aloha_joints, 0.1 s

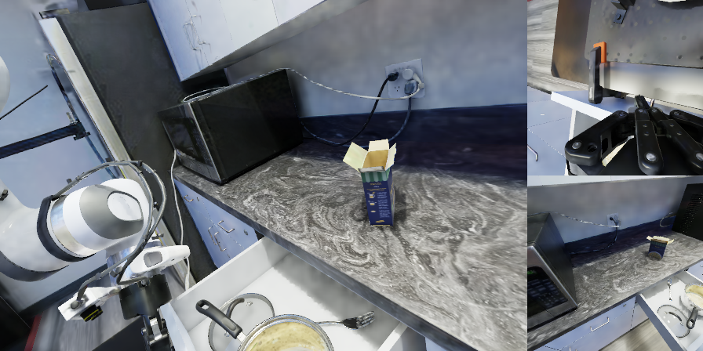R joints 27 0 -8 -170 -43 135 54, 194 -23 -27, -24 -57 -78, -14 82 -56, 0. Camera 270 -377 356, 46 81 -36, 77 -57 -30
[0.467, -0.008, -0.148, -2.972, -0.745, 2.349, 0.936, 0.00]

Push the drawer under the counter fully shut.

[0.459, 0.127, -0.162, -2.933, -0.847, 2.438, 1.048, 0.00]
